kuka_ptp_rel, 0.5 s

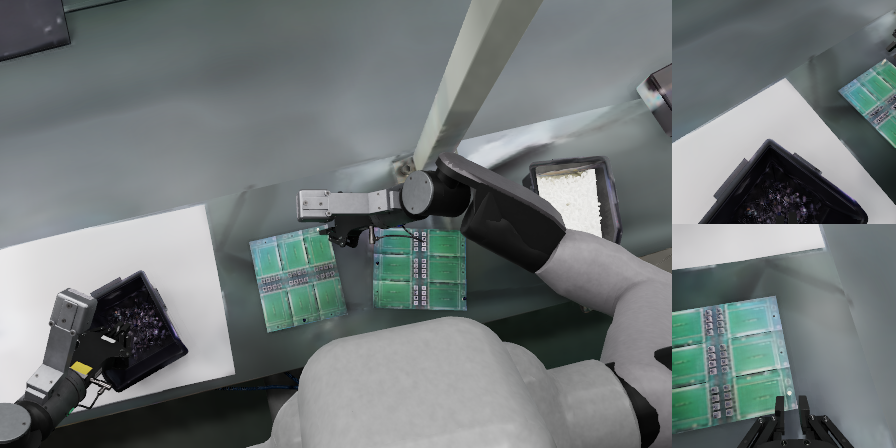R joints 17 32 -47 -111 -3 52 47, 319 20 36, 13 56 -82, 98 -21 1, 13. L joints 70 37 -49 -127 -21 28 -49, 226 362 97, 47 -34 -82, -59 -81 0, 3. Camera 113 54 1093, 19 -5 -98, -24 -97 0

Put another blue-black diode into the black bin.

R: PTP_REL {A1 -0.19, A2 -2.56, A3 -1.30, A4 3.63, A5 -1.22, A6 -1.74, A7 -1.40}
R: GRIP(0.0)
L: PTP_REL {A1 -3.64, A2 1.33, A3 9.76, A4 6.18, A5 2.79, A6 -4.72, A7 4.81}
L: GRIP(16.8)
